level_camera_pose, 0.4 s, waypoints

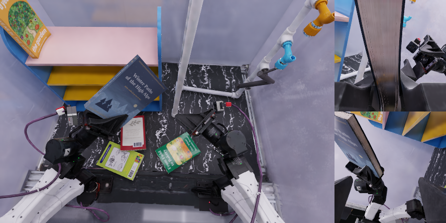R 58 555 245, -73 -14 67, 8 96 28, 96. L -137 513 238, 72 -43 54, 43 -35 -84, 17. Camera 903, 2 90 44, 100 -2 0
R515639311427486567508596528096 L466628309572457554543465416017

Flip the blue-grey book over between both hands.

R504625314440460570493589545096 L467619315554448566528437427000
